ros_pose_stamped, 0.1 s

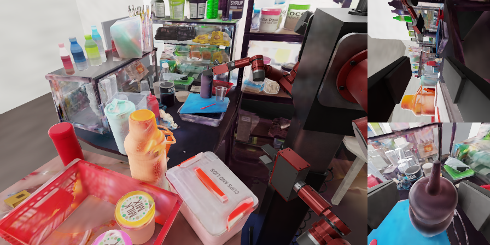R 484 -388 221, 90 -17 -39, -26 -95 -17, 77. L 182 162 157, 60 -80 1, -3 -4 -100, 43. Camera 307 770 675, 22 -79 -57, -96 -26 -1
right_pose: {position: {x: 0.4840, y: -0.3878, z: 0.2214}, orientation: {x: -0.819, y: 0.157, z: -0.552, w: 0.001}}
right_gripper: {position: 0.0774}
left_pose: {position: {x: 0.1822, y: 0.1620, z: 0.1570}, orientation: {x: -0.239, y: 0.662, z: -0.679, w: 0.209}}
left_gripper: {position: 0.0427}

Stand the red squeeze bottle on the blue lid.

right_pose: {position: {x: 0.4723, y: -0.3873, z: 0.2293}, orientation: {x: -0.820, y: 0.156, z: -0.551, w: 0.000}}
right_gripper: {position: 0.0777}
left_pose: {position: {x: 0.1823, y: 0.1620, z: 0.1569}, orientation: {x: -0.239, y: 0.662, z: -0.678, w: 0.210}}
left_gripper: {position: 0.0417}
